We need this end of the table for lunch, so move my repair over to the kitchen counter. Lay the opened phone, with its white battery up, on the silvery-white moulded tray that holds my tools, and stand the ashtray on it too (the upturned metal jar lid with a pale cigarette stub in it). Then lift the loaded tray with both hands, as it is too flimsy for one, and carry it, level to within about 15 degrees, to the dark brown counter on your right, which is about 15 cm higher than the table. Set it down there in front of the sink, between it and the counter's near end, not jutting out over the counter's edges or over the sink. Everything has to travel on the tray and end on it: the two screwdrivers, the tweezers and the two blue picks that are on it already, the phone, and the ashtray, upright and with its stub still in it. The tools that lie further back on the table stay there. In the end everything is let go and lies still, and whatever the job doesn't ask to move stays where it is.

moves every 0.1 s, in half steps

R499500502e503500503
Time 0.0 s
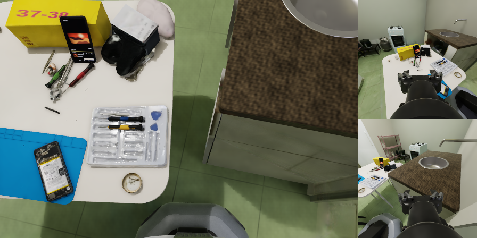C572 R615655287470560574593503536090e611622148 L367653294542559569586497450090e383624167

R492498510500496500500e513498509
R485496522500492500500e526494520
R478494535501488502500e537492532
R472494544501486502500e548490543
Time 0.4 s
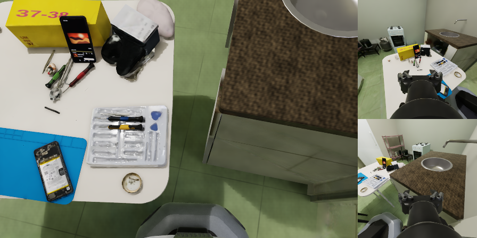C572 R612654293465560572591503542090e617621153 L367653294542559569586497450090e383624167

R464492553500482500500e555486554
R455492559500478500500e561480567
R447490566501476502500e564476578
R439492568500476500500e563472589
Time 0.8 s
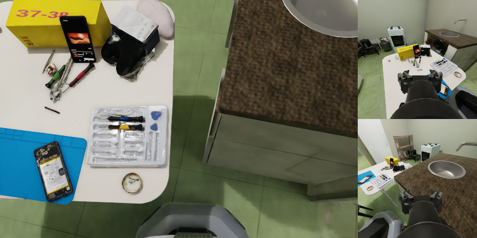C572 R601652305453559565583503556090e629616168 L367653294542559569586497450090e383624167

R429492570498474499500e562468602
R417494571498472499500e559462615
R411496571497470497500e551458625
R404498566495470495500e541454634
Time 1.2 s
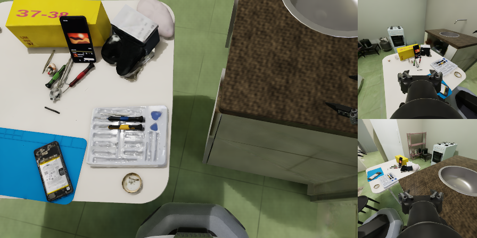C572 R585650318443561555571503571090e640609189 L367653294542559569586497450090e383624167

R397498566495470495500e529448641
R390502560494470493500e515444645
R386508553494470491500e501444646
R380510546494470491500e485440647
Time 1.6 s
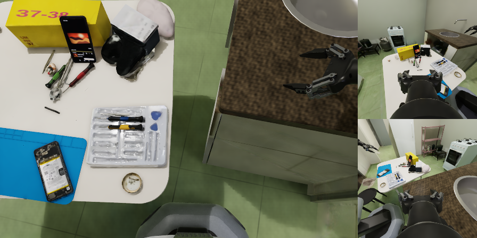C572 R562650330435566538553504585090e644598219 L367653294542559569586497450090e383624167

R380514540495472489500e469436644
R378518532495472487500e456438640
R380522523494472485500e442440633
R381524519496474485500e429442624
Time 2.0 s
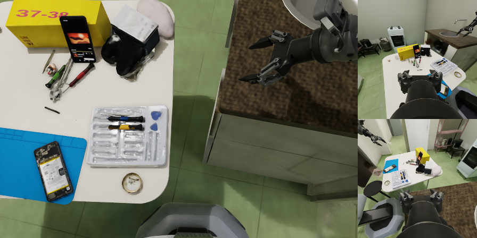C572 R532655337436574519532503595090e633584251 L367653294542559569586497450090e383624167

R385526511498476486500e420446614
R389528504498478486500e415450601
R397530500498480484500e408454590
R403530494498480484500e405458581
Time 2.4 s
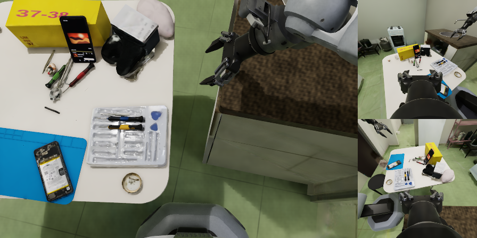C572 R511660337441580509518503598090e617575270 L367653294542559569586497450090e383624167

R413530492500482485500e406462566
R421530492501484487500e411468554
R431528489501484487500e415474545
R440526491501488489500e425478536
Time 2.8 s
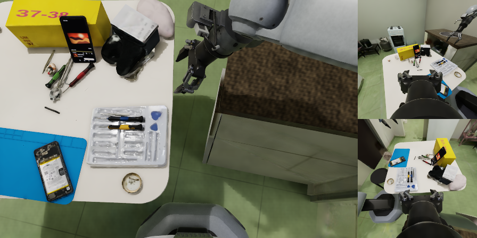C572 R492667334449586501505502600090e597568283 L367653294542559569586497450090e383624167

R450522492502490491500e435482527
R463518493502492491500e449488519
R474512496502494493500e464490512
R485506498e479494506
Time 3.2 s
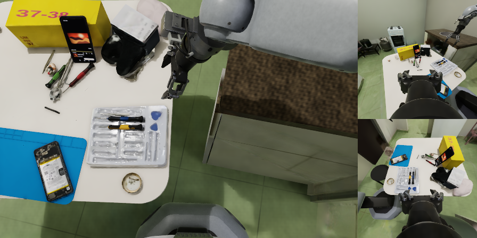C572 R485670332453588499499501600090e587566287 L367653294542559569586497450090e383624167

R496502501e492496502
hold
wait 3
L502504499499502504500e498496501
L505516503498510515500e493488504
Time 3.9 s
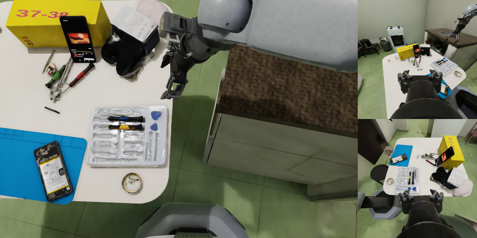C572 R484670332453588499499500600090e586565287 L367654294542560568586499448090e382623167

L510530506494522533500e486476510
L519544508491532546500e479464516
L527552507491544554500e476454519
L534560504491556560500e474448525
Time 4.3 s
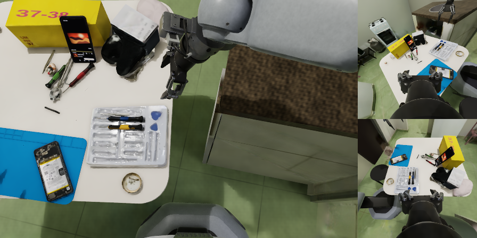C572 R484670332453588499499500600090e586565287 L369663294534575557570520431090e379617170

L542564502490568565500e471446532
L553568497489580563500e471446541
L562568492488588559500e471448547
L568570484487592553500e474452552
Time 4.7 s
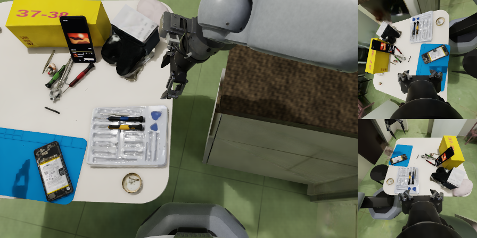C572 R484670332453588499499500600090e586565287 L378679293518593532498533406090e373605179

L576568476485596545500e475458556
L578566467483596539500e478466557
L575560462483590531500e481472555
L571554457484584525500e484478550
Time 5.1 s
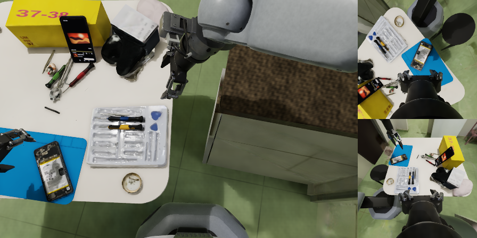C572 R484670332453588499499500600090e586565287 L392691287505599513432513428090e369598190

L561544455484574519500e489486544
L553536459487560512500e491490537
L538524470490544509500e495494528
L524514479493526506500e496498518
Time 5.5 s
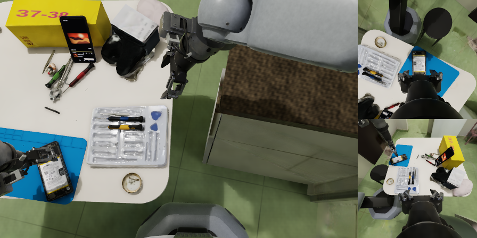C572 R484670332453588499499500600090e586565287 L400698280499600504409501459090e367596197

L511506493499512502500e498500507
L503502497
hold
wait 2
L497530497498496499500
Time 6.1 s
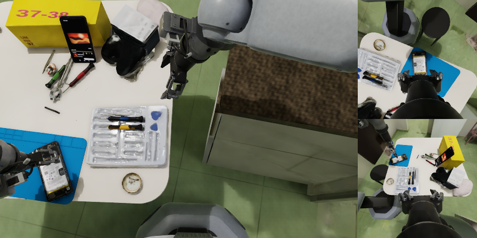C572 R484670332453588499499500600090e586565287 L401699280499600504408500462090e367596198

L495560495498490499500
L494556493498492501500
L498542494
L500538500e498520509
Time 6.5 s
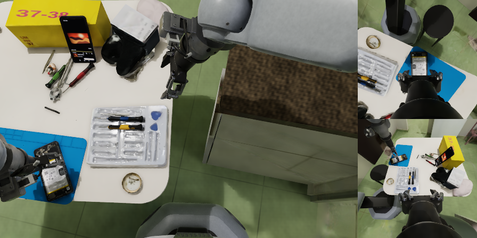C572 R484670332453588499499500600090e586565287 L400709279499600503409500458090e366597201

L498530501e499522504
L499518504
L499508504
L499504502
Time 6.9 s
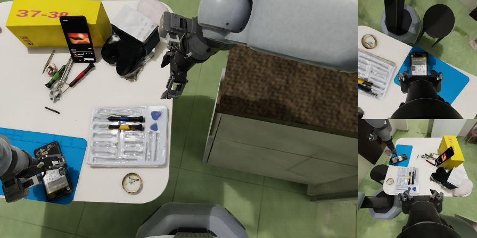C572 R484670332453588499499500600090e586565287 L400713278499600502409500458090e366599202

L499502504502498499460
L499502504502498499460
L499498502500500500460
L501498504500500500460
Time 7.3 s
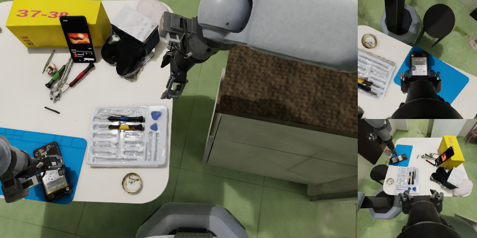C572 R484670332453588499499500600090e586565287 L400713278499600503409500458079e366599201

L501498502500500500460
L499474502
L499452504
L516434512
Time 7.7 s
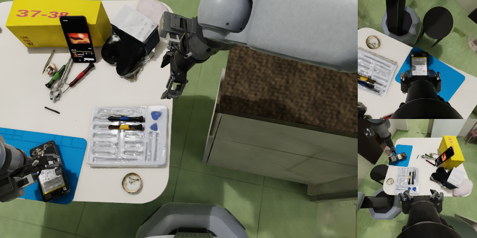C572 R484670332453588499499500600090e586565287 L400708278499600502409500457079e366599199

L533428514e502514491
L524454512e501512496
L508486508
hold
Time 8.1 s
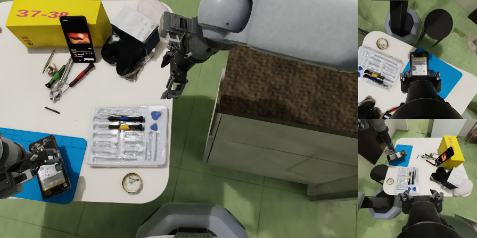C572 R484670332453588499499500600090e586565287 L404699280499600503409500458079e366601199

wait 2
L522496505500488500490
L542492510500476500490
L562492515500472500490
L567494518500468500490
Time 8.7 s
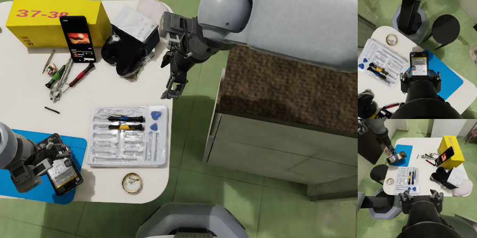C572 R484670332453588499499500600090e586565287 L413698282499600502420500441079e365601207

L571496517500468500490
L566496516500466500490
L568496515500466500490
L568498515500468500490
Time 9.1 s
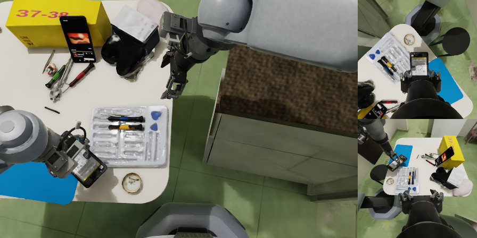C572 R484670332453588499499500600090e586565287 L427697285498600502439500421079e365601222

L568500515500468500490
L568502515500466500490
L568504515500466500490
L567504518500466500490
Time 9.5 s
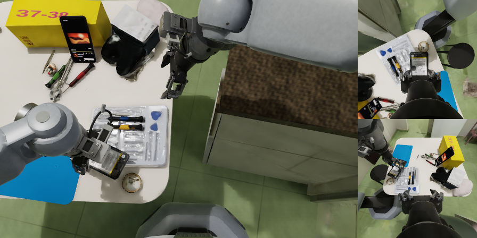C572 R484670332453588499499500600090e586565287 L440698288497600501462500408079e368601239

L565506520497470495490
L539504515498486494490
L508502508e505488513
Le502488506
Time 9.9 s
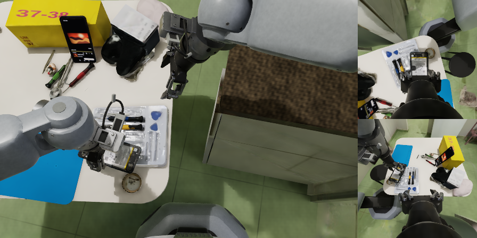C572 R484670332453588499499500600090e586565287 L447699290500600500471500404079e371600247

hold
hold
hold
hold
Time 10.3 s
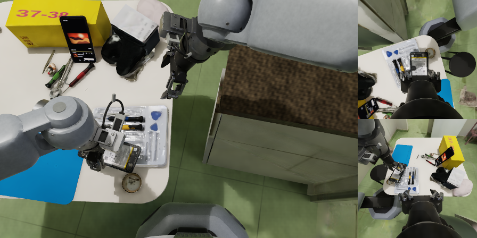C572 R484670332453588499499500600090e586565287 L447699290500600501471501404079e371600247

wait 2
Le505470511
Le511442520
L495498503e516432521
L496500501e520430522
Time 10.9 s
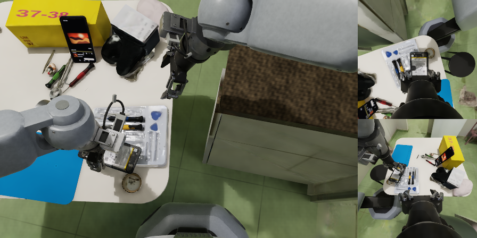C572 R484670332453588499499500600090e586565287 L447699290500600500470500404079e373591251

Le524424523
L497496505e529418523
L493496504e535412522
L491498504e539408523
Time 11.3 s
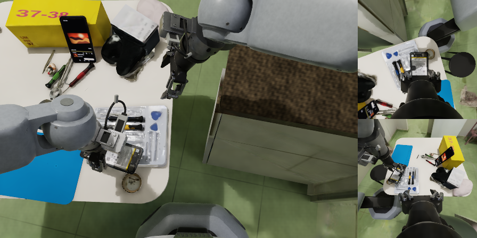C572 R484670332453588499499500600090e586565287 L449699290501600500469500405079e378579255

L488498503e545410523
L486498504e549410520
L487496505e553412521
L489496505e557414522
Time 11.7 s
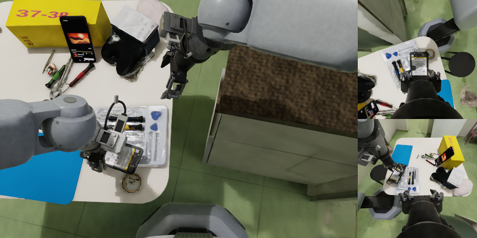C572 R484670332453588499499500600090e586565287 L448699290500600500469500405079e385567259

L489498505e562418523
L491498504e566422522
L491498504e570424521
L493498506e574428522
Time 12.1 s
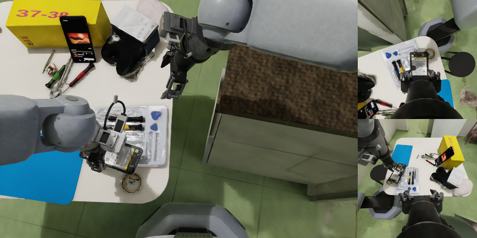C572 R484670332453588499499500600090e586565287 L448699290500600500469500405079e393557262

L493498506e567440518
L495498505
L497498505
L499498504
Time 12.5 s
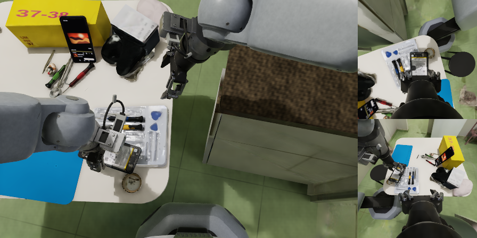C572 R484670332453588499499500600090e586565287 L447699290500600500470500405079e399552264

hold
hold
hold
hold
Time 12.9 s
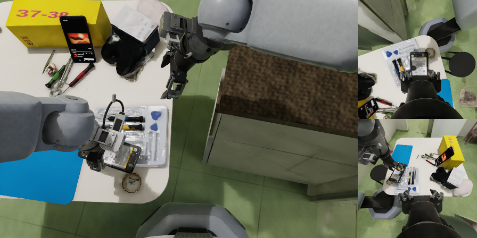C572 R484670332453588499499500600090e586565287 L447699290500600500471500404079e401550265

L522504507501486502490
L542508512501474502490
L554510515501474502490e548506549
L554512515501474502490e563500552
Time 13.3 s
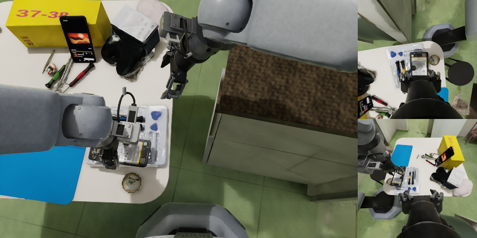C572 R484670332453588499499500600090e586565287 L454700292499600500487500401079e405552270

L548510516501476504490
L542510512501478502490
L534506510501484502490e550494526
L520514505500494500490e564482525
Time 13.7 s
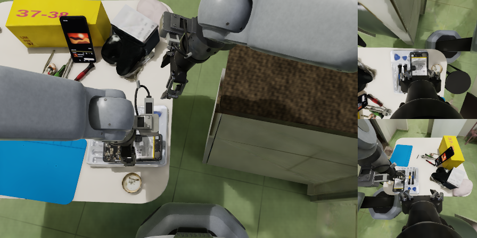C572 R484670332453588499499500600090e586565287 L464702295498600500503500400079e415553278

L506520509
L501522502
L504516499e549488514
L504512499e563478511
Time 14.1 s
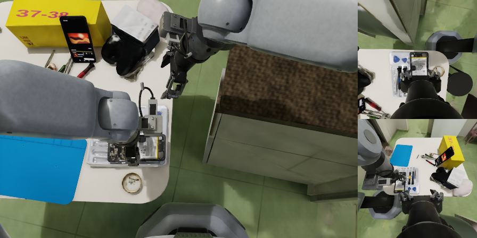C572 R484670332453588499499500600090e586565287 L465706295498600500503500400079e424552281

L495510503
L494512502
L499514498e525502510
L499512498e529498509
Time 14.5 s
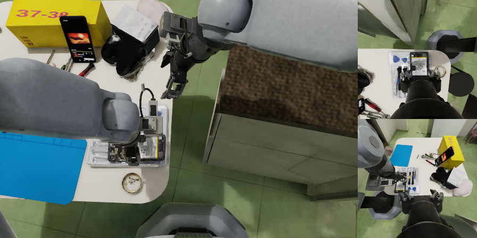C572 R484670332453588499499500600090e586565287 L465708295498600501503501400079e429551283

L498508499499500502514
L498506499499500502510
L499504498500500500508
hold
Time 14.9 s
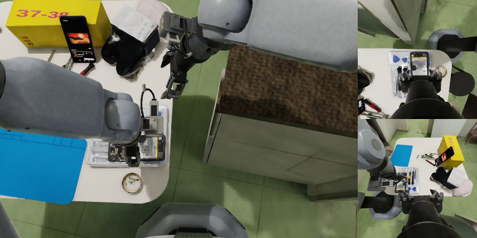C572 R484670332453588499499500600090e586565287 L464708296497600501503501400087e431551284

L499502496
L499502496
L499502496
L499500496
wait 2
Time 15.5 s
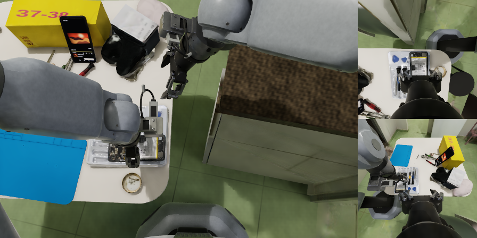C572 R484670332453588499499500600090e586565287 L464709295497600500503500400087e431550283

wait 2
L500478500
L500456500
L492458477501504487500
L484470448500508475500
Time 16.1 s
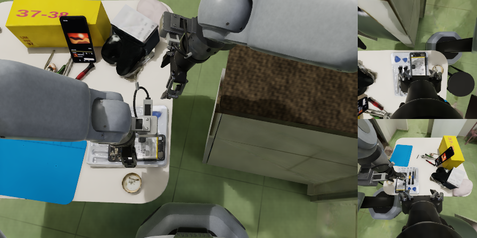C572 R484670332453588499499500600090e586565287 L464702293504600501500501400087e425545277

L478482440496504478500e433480447
L480486441496504478500
L479488443498508476500
L480492445496504478500
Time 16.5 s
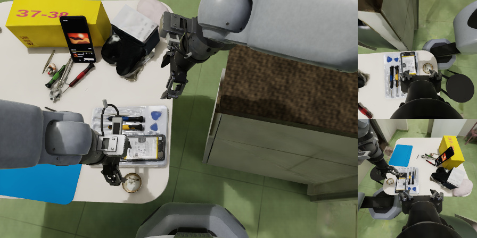C572 R484670332453588499499500600090e586565287 L461699283520598499495500400087e412543267

L488496468497500488500
L490500476498502492500
L492500475499504490500
L489502474499502488500
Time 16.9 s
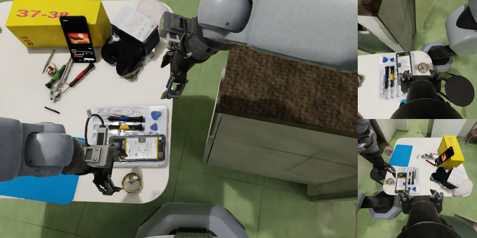C572 R484670332453588499499500600090e586565287 L459699276530595497492500400087e405543261

L490500478499502490500
L492500484498500494500
L495500487498500494500
L496500486
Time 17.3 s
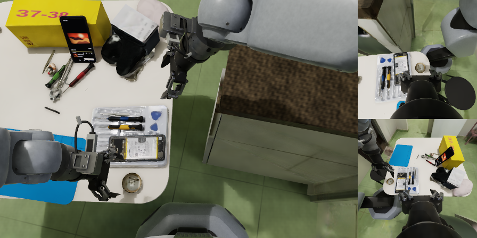C572 R484670332453588499499500600090e586565287 L457699272535594496491500400087e401544258

L495502487499500496500
L497500488500502494500
L494500493
L496500499
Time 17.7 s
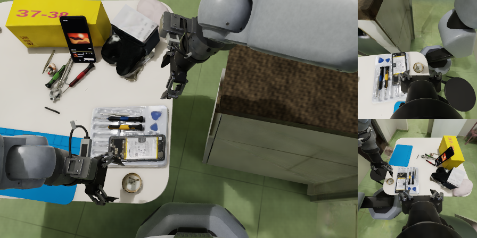C572 R484670332453588499499500600090e586565287 L457699270537593496490500400087e399545256

hold
hold
hold
L511528501500500500486
L523556502500500500486
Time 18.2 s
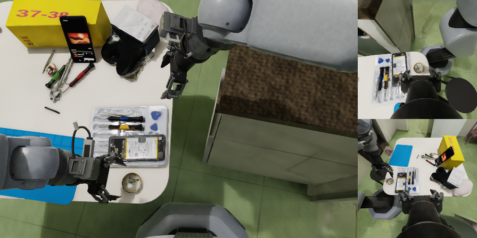C572 R484670332453588499499500600090e586565287 L458702271537593497490500400080e399548259

L518548497498502499490
L512534499
L511534503
L508528498
